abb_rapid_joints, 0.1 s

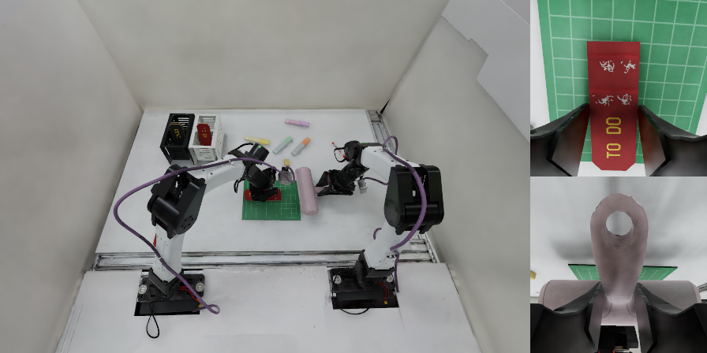R joints -1 104 66 -54 -20 88, 307 -213 56, -2 34 -94, -100 -3 1, 29. L joints -40 119 84 -35 25 47, 318 -3 28, -1 -51 -86, -100 -1 1, 49. Camera -110 19 852, 52 -3 -85, -4 -100 0
T_ROB_R: MoveAbsJ [-0.6,103.7,66.1,-53.9,-19.9,88.4], vmax, fine, tool0;
T_ROB_R: g_MoveTo 29.5;
T_ROB_L: MoveAbsJ [-39.7,118.7,83.7,-35.1,24.7,47.1], vmax, fine, tool0;
T_ROB_L: g_MoveTo 49.0;

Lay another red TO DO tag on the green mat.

T_ROB_R: g_MoveTo 0.0;
T_ROB_L: MoveAbsJ [-40.8,119.5,83.0,-32.5,27.6,47.5], vmax, fine, tool0;
T_ROB_L: g_MoveTo 38.4;
